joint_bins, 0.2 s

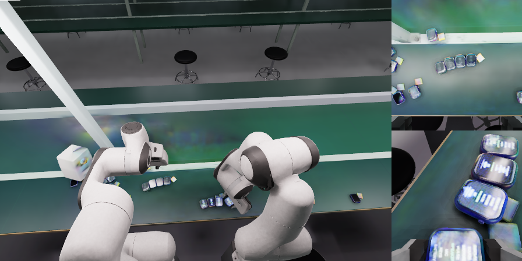R joints 0 14 13 -164 69 161 -127, 253 -166 19, -17 33 -93, 90 45 -1, 50. L joints 1 -39 -1 -158 1 119 45, 329 233 314, 0 2 -100, -1 -100 -2, 78. Camera -113 35 1107, 63 -3 -78, -6 -100 -1

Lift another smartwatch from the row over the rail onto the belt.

128 125 128 127 125 127 131 145 128 128 128 128 128 128 128 255
